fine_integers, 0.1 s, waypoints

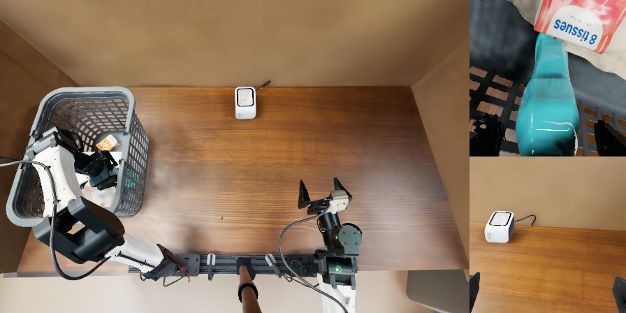R 248 -239 184, 99 10 -5, 10 -99 0, 104. L 289 433 151, 8 -21 -98, 89 46 -2, 73. Camera 68 27 885, 36 1 -93, 0 -100 0
24847,-23889,18368,-22248,-1145,-21151,10397,28911,43317,15079,15393,25259,-2000,7316

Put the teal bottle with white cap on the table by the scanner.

24847,-23889,18379,-22245,-1145,-21155,10396,29035,43185,14989,15496,25251,-2085,7226
